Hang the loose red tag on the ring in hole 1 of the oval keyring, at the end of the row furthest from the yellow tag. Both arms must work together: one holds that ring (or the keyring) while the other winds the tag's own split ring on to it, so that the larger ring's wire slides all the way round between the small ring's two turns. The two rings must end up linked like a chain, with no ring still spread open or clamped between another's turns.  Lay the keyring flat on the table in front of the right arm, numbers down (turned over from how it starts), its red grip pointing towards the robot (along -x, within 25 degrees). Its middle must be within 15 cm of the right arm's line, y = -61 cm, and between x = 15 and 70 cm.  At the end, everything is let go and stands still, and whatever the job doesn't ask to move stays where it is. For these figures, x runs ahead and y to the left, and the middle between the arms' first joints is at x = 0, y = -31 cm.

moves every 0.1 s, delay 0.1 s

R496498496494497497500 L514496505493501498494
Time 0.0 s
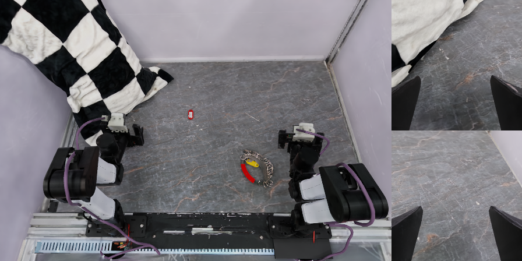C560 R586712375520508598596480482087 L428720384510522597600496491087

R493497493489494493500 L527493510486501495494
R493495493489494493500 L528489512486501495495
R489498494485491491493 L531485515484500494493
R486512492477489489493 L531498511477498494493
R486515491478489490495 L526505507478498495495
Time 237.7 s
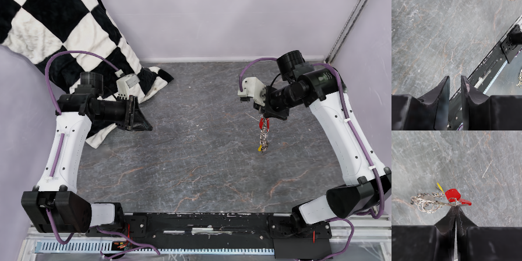C560 R544670365454585526518481596001 L459674357576558529563442449013

R514497521504513496500
R513496520504512496500
R514497521504512496500
R515497521504513496500
R514496521505513496500
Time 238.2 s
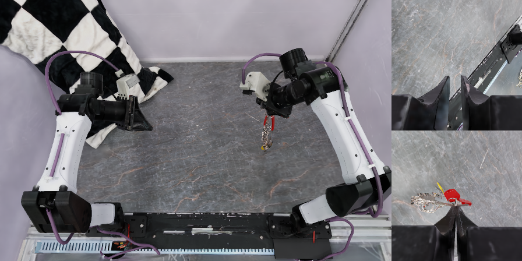C560 R548671368459586531530481594001 L459674357576558529563442449013

R513496520505512497500
R511496518505509497500
R510496517504507497500
R508497515504505496500
R507497514504504496500
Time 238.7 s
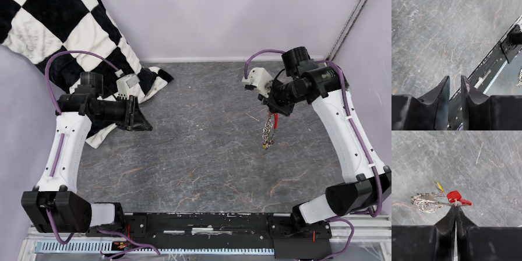C560 R549671370461586534537481591001 L459674357576558529563442449013

R507496513504504496500
R507496513504504496500
R506496512504503497500
R504498509503502498500
R502499504
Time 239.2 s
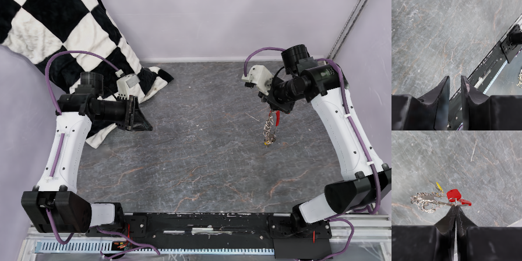C560 R551670372464586537539477589001 L459674357576558529563442449013

R501499502
hold
hold
R506500505500507501500
R513501511500515501500
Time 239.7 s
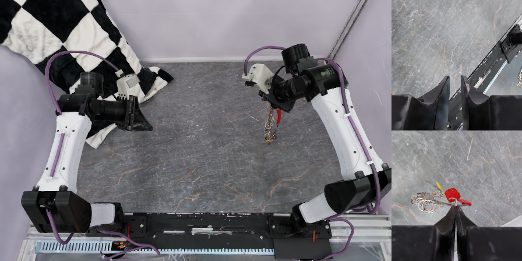C560 R551670373466585539540476588001 L459674357576558529563442449013

R519501517501521501500
R521502520502524501500
R521501520503525502500
R521501520503526502500
R521502520503526503500
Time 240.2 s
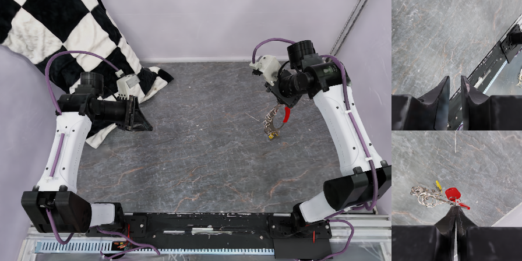C560 R558670379476584548561475576001 L459674357576558529563441449013

R521505521503527503500
R521505521504527503500
R521505521505527503500
R521506520505526503500
R521509520505526504500
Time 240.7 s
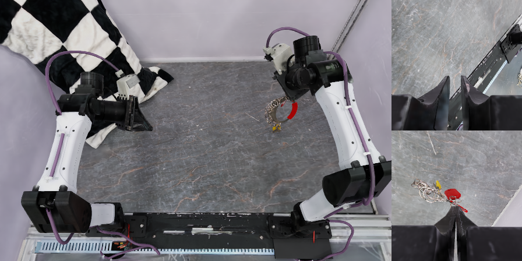C560 R565670386488582556580475554001 L459674357576558529563441449013

R521511520505526504500
R521512519505526504500
R520511520506526504500
R521510520507527504500
R521511520507527504500
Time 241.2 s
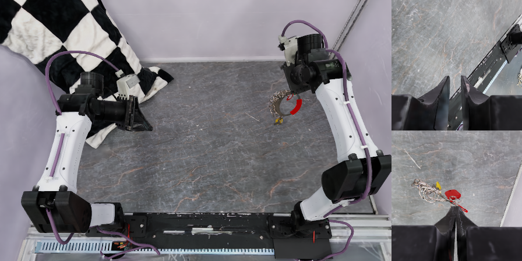C560 R573672394503577563594477523001 L459674357576558529563441449013

R521511520508527504500
R521512520508527504500
R522512520509526504500
R522511520510526504500
R522511519510526504500
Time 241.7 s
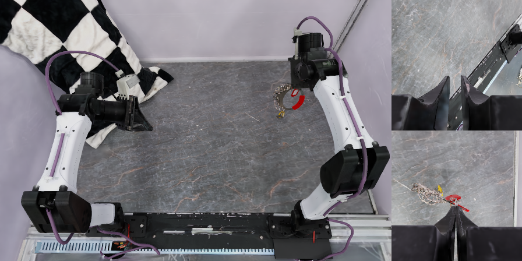C560 R580675401519572566598482492001 L459674357577558529563441449013

R522511519511526504500
R521511519511526504500
R516509513509520502500
R515509512508519502500
R515508510508517501500
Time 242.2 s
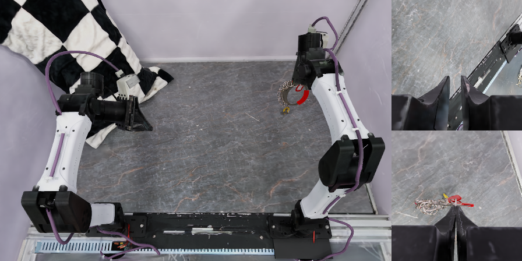C560 R586678408533567567593489465001 L459674357577557529563441449013

R515508511508517501500
R513508507506513500500
R511508506505512500500
R511508504504511500500
R511508505504511500500
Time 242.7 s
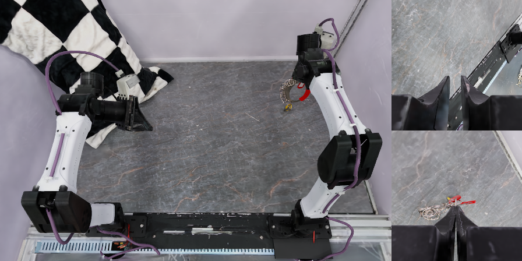C560 R589679411541563567587496451001 L459674357577557529563441449013

R512509505504511500500
R512509505505511500500
R510507504504509499500
R508506501502507499500
R506506500501505498500
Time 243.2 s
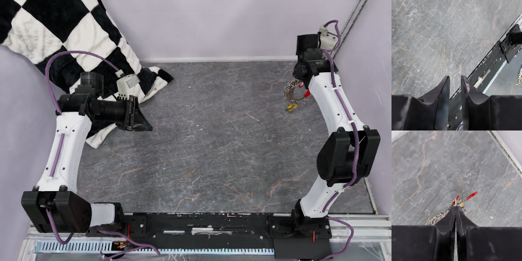C560 R591680414545560566582500443001 L459674357577557529563441449013

R505506498500504498500
R505505498500503498500
R505505498499503498500
R504505497499502498500
R503504498
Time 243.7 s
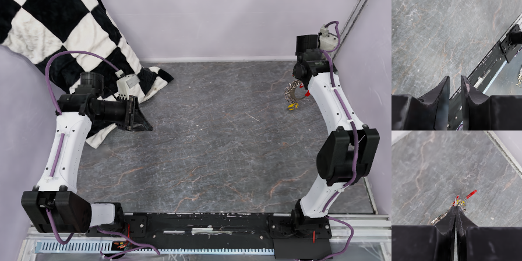C560 R592681414548559565580500441001 L459674357577557529563441449013

R502503498
hold
hold
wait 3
R499513499
R498527499
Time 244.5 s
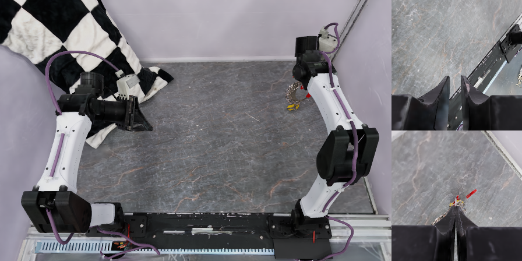C560 R592682413549559564580499440001 L459674357577557529563441449013

R496538497
R494536498
R488524498505500500500
R483519495506500499500
R474512489506499499500
